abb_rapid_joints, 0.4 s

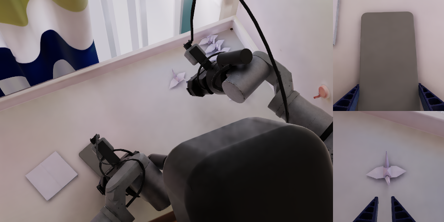R joints -35 -38 22 -82 -42 53 -88, 549 -222 69, 63 24 -74, 37 -93 0, 18. L joints -36 16 -53 -93 -4 92 5, 404 81 12, 55 22 -81, 37 -93 1, 75. Camera -15 104 1098, 43 -19 -88, -40 -91 0
T_ROB_R: MoveAbsJ [-34.8,-38.2,22.1,-82.5,-42.2,52.9,-87.9], vmax, fine, tool0;
T_ROB_R: g_MoveTo 18.4;
T_ROB_L: MoveAbsJ [-36.1,16.1,-53.5,-93.2,-4.3,91.6,4.5], vmax, fine, tool0;
T_ROB_L: g_MoveTo 75.0;

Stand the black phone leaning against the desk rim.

T_ROB_R: g_MoveTo 33.8;
T_ROB_L: MoveAbsJ [-36.6,16.5,-53.1,-95.0,-3.3,93.6,5.0], vmax, fine, tool0;
T_ROB_L: g_MoveTo 33.6;
